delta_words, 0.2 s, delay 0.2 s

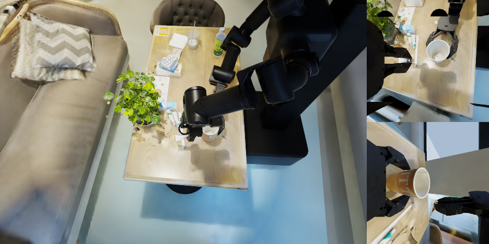R 130 1061 476, -21 38 -90, -97 0 22, 90. L 23 965 428, -13 98 18, 8 19 -98, 15. Camera 1114, -1 89 46, 100 1 0

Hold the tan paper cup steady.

R left 1 tipaway 0 close 10 L right 11 up 32 away 14 tipaway 6 ccw 16 tipright 7 close 15
